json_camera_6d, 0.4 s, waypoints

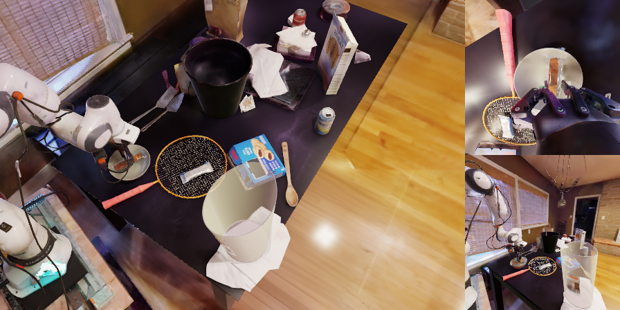R -419 15 1307, 0 53 85, -53 -72 45, 40. Camera 1174, 0 -53 -85
{"arm": {"position": [-0.419, 0.015, 1.307], "rotation": [-0.847, 0.450, -0.283, -0.532, -0.716, 0.453], "gripper": 0.040}}

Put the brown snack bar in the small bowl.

{"arm": {"position": [-0.420, 0.008, 1.294], "rotation": [-0.846, 0.451, -0.285, -0.533, -0.714, 0.454], "gripper": 0.040}}
